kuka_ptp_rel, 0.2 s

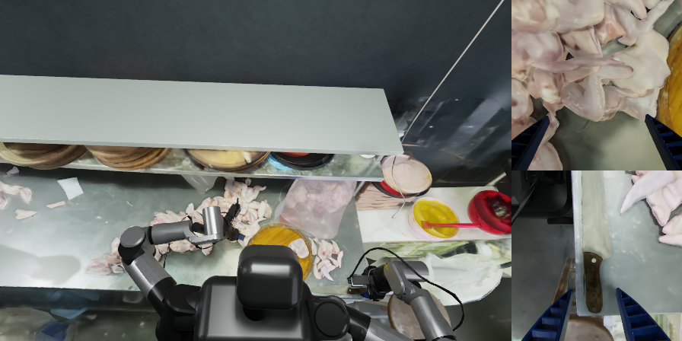R joints 69 -77 -55 -126 81 -71 1, 137 -438 76, 1 18 -98, 100 1 1, 45. L joints -64 62 -56 -128 -114 -82 -145, 354 110 79, 28 -17 -95, -41 -91 4, 102. Camera -97 18 1280, 55 -1 -84, 2 -100 2

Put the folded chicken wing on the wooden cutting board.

R: GRIP(45.6)
L: PTP_REL {A1 0.77, A2 0.78, A3 0.48, A4 -0.29, A5 0.00, A6 -0.25, A7 -0.02}
L: GRIP(102.1)
